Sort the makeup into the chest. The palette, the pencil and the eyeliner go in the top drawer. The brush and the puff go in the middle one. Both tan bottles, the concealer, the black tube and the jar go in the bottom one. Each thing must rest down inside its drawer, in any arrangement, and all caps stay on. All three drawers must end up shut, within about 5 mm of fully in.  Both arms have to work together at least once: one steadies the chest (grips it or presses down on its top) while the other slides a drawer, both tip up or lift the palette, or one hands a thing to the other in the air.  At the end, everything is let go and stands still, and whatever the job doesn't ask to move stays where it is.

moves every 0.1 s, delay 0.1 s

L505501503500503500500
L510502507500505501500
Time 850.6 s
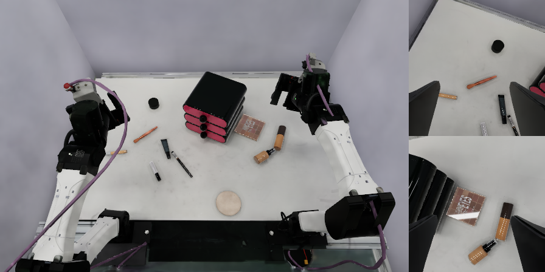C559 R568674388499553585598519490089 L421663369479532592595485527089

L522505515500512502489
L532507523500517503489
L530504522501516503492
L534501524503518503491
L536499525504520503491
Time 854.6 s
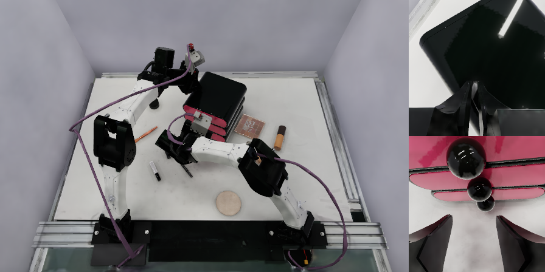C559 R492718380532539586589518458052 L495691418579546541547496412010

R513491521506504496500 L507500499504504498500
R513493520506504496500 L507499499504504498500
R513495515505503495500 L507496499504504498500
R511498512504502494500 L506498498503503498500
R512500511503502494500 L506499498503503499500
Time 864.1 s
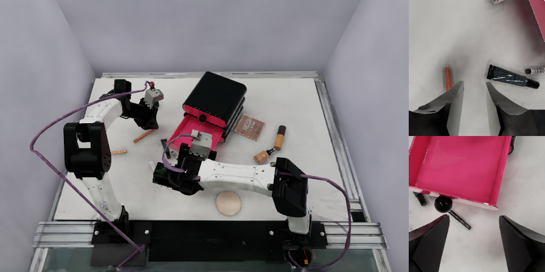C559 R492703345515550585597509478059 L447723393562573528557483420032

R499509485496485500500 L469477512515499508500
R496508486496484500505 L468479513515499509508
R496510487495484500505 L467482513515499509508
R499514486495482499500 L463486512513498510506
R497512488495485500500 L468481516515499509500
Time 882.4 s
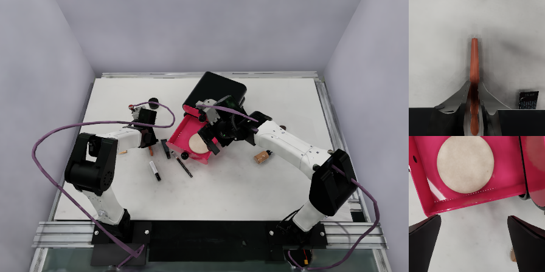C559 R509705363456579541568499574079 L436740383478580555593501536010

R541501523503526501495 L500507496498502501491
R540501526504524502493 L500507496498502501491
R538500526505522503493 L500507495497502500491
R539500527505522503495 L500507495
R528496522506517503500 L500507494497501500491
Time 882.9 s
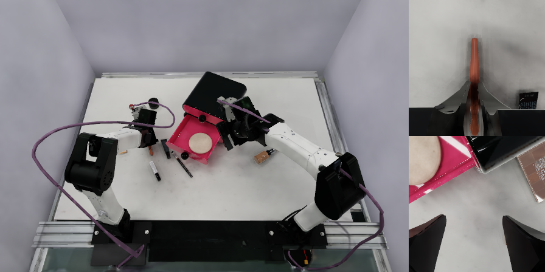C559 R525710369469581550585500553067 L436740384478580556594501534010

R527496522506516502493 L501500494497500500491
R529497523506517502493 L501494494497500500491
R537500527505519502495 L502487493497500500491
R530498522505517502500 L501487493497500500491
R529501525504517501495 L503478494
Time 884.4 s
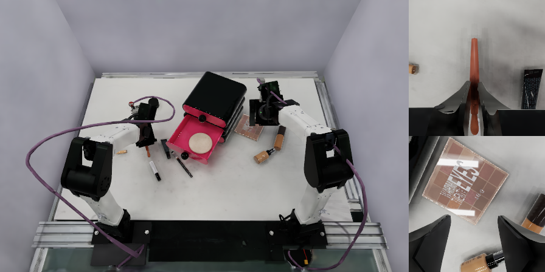C559 R554722396494583556600504504056 L435733378477585547594508533010

R512499517499510499500 L509467515510498497491
R510498514499509499500 L509467516510498497491
R510498513499508499500 L507469515510499497491
R509497513499508498500 L504479510507499498491
R509497513499508498500 L500493503503499499491
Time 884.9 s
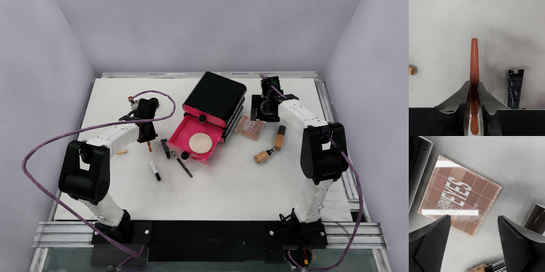C559 R556724401497584554600505498056 L438726382479582553594503533010

R509497512499508498500 L498502500
R509497509500507498500 L498505499
R508496507500506498500 L498505499
R507495505501505498500 L498505499
R506494505501505498500 L498505499
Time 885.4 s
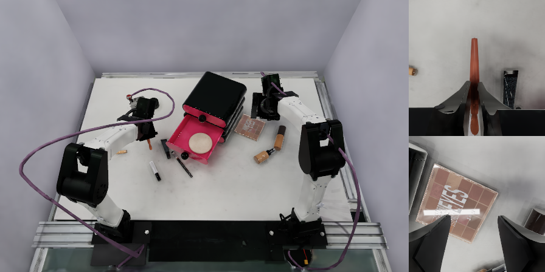C559 R557725403498585553600505494056 L438724382479581555594501534010

R505494505501505498500 L498505499
R505494505501505498500 L499505499
R505495504501504498500 L499505499
R503497502500503499500 L499504499
R502500500 L499503499
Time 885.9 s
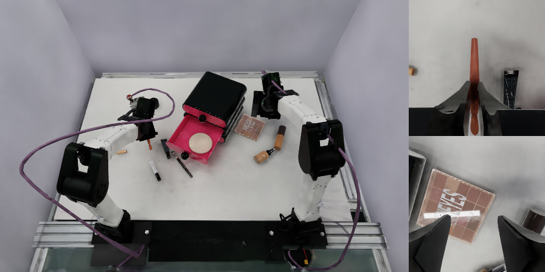C559 R558723405501584554600504491056 L438725382479581554594501534010

hold
hold
hold
hold
hold
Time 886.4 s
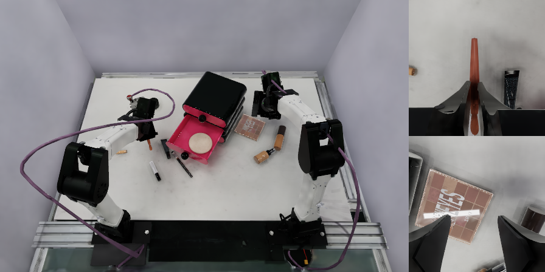C559 R559724404502585553599504490056 L438725382479581554594501534010

L504494499500503501491
L509486498500506501491
L519466496500513501491
L530446494501520501491
L542428496503525500491
L534437499504520498491
L535441495502522498491
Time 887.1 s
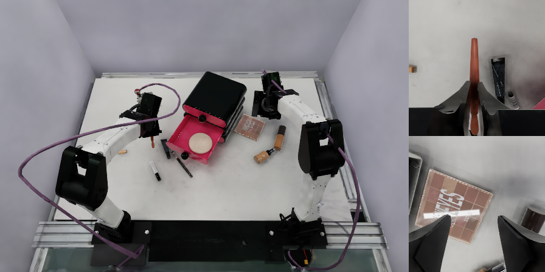C559 R559724404503585553599504489056 L446714382486580558598503519010

L536463491498521500491
L545471492497522500491
L549476495498521499491
L549489498497519499491
L546499500496517499491
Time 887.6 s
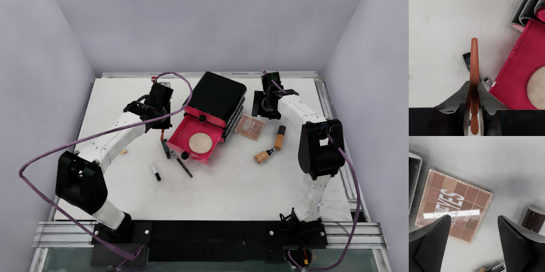C559 R559724404503585553599504489056 L460702382500579561600503497010

L548504502496516499491
L541501502497514498491
L534507503499511498491
L526512502500509497491
L523515504501507497491
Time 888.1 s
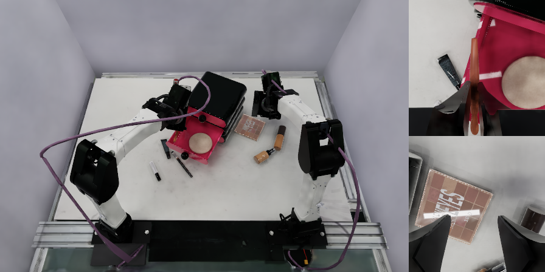C559 R559724404502585553599504490056 L473707382506582556598505482010

L519513503501506497491
L514516501500505497491
L510515500500504497491
L509514499500504497491
L508513500500504497491
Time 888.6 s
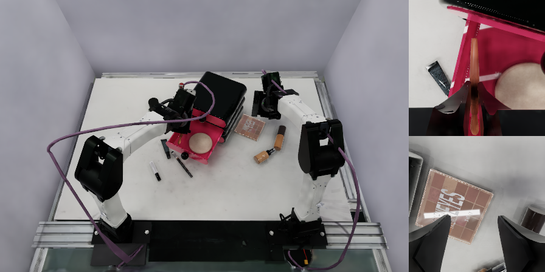C559 R558724404502585553599504490056 L477714383509582557598504480010

L508511500500504497491
L508509500500504497491
L508508500500503498491
L508509500500503498491
L507509499500503498491
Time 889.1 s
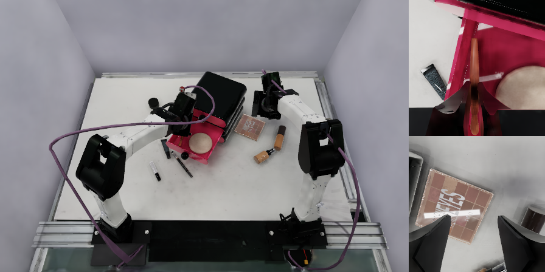C559 R558724404502585553599504490056 L477718383509582557598503479010

L507506498500503498491
L507503499500503498491
L507500499500503498491
L507500499500503498491
L506500498500503498491
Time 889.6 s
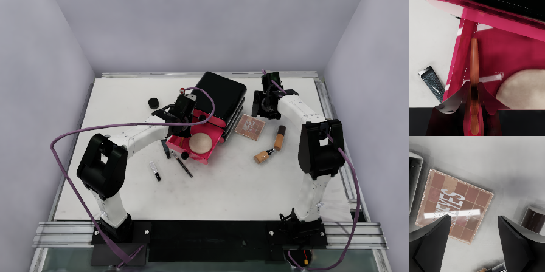C559 R558724404502585553599504490056 L477720383510581557598503479010

L506500498499503498491
L506500497499503499491
L505499498
L503499499
hold
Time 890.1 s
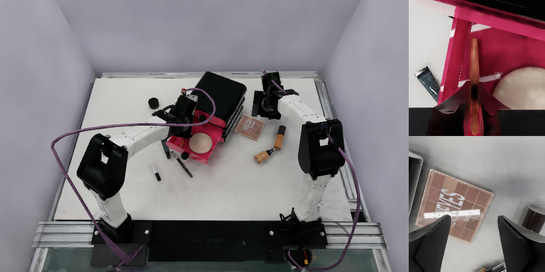C559 R558724404502585553599504490056 L479720383512582557597502477010

hold
hold
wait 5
R500501504500502500500 L500499501500500500514
R500502508499505500500 L500499501500500500513
R500505520498511501500 L500493501500500500512
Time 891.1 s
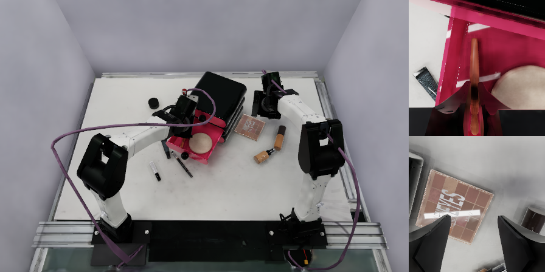C559 R558723405502584554599504490056 L479720383512582556597502476011

R500510527496518501500 L501487501
R502516530493524501500 L501472500
R504519528491528500500 L501459500
R506516513491522499500 L499465499
R507512498492515498500 L496464491504501498500
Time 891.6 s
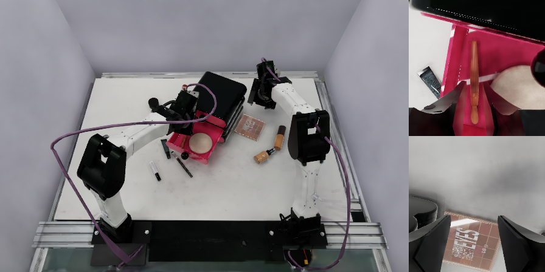C559 R557725421509584553595508471056 L480714384512582556597502476022

R508508485493509498500 L492464482506503498500
R506504486495506498500 L488461471512506495494
R505502490496505498500 L485463463518508493494
R504502490496504497500 L485476456522510492491
R504502492497503497500 L490483459525512490495
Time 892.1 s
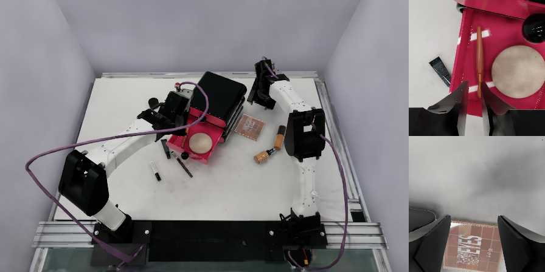C559 R558727421514586548592507462056 L475704375518575563596501472016

R502500495 L493492465528512489493
R500499498 L494498469529511489500
R498499499 L500496482523508490500
R498499500 L501499485523508490500
R497499500 L500502486524508490500
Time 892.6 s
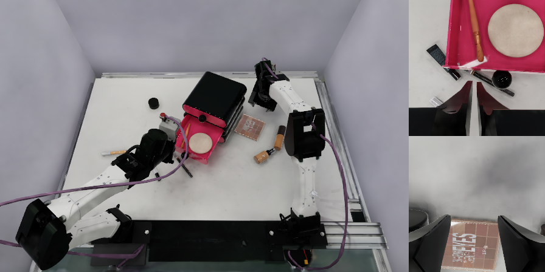C559 R560728419517587546591503460056 L470706359534556576591501459008

R498499500 L498507486519506492500
L502512494515505493500
L509513507513503493500
L508516507510502494500
L507515506507502496500
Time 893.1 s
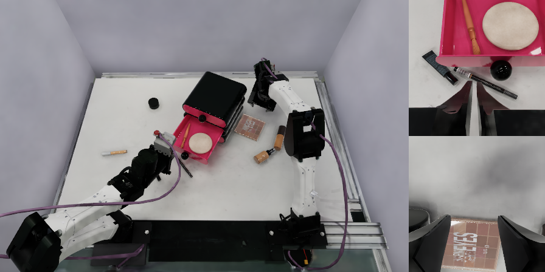C559 R559728419517587546592503460056 L468711355541541581589502454008

L508502507507502495500
L512490514509502493500
L513493517506501495500
L515495524504501496500
L519491532504501496500
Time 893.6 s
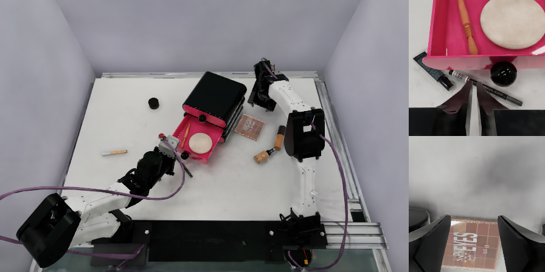C559 R559728419517587546592503460056 L471720357542541581588503453008

L524481543506501495500
L528474549508500493500
L526474544509501493500
L526474544509501493500
L525475545508501494500
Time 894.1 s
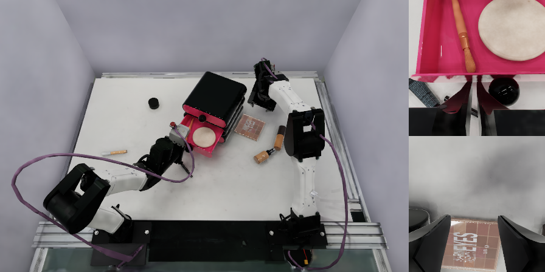C559 R559728419517587546592503460056 L478722370542543580588503453008

L521476540507501494500
L520477539507500495500
L518478534507500495500
L517480533506500496500
L512482525506500496500
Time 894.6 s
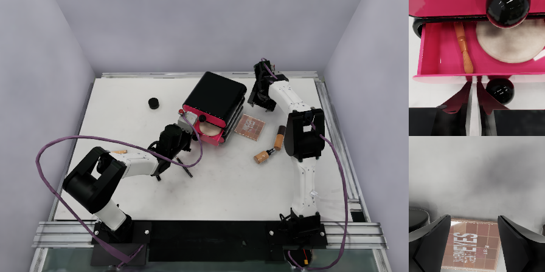C559 R559728419517587546592503460056 L485720382542541581588503452008

L509483522505500496500
L508485519504500496500
L509485521504500496500
L508486519504500497500
L506487516504500497500
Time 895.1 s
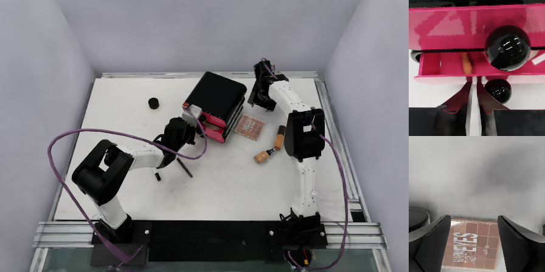C559 R559728419517587546592504460056 L489719388543539582588503452008

L505488515503500497500
L505488515503500497500
L505488515503500498500
L504488512503500498500
L502489509503500498500
